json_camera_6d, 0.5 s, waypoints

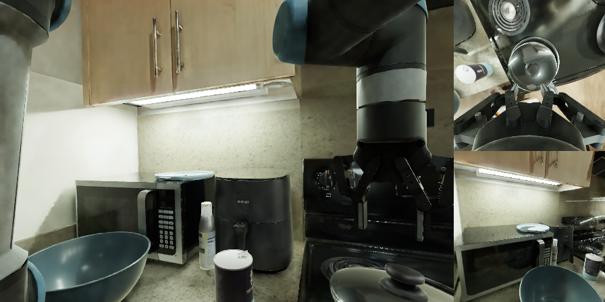R 219 96 296, -1 100 -1, 73 0 -68, 53. Camera 326, -3 -100 0
{"arm": {"position": [0.219, 0.096, 0.296], "rotation": [0.681, 0.011, 0.733, 0.733, -0.002, -0.681], "gripper": 0.053}}

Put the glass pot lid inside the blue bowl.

{"arm": {"position": [0.253, 0.147, 0.312], "rotation": [0.682, 0.077, 0.727, 0.727, 0.035, -0.686], "gripper": 0.085}}
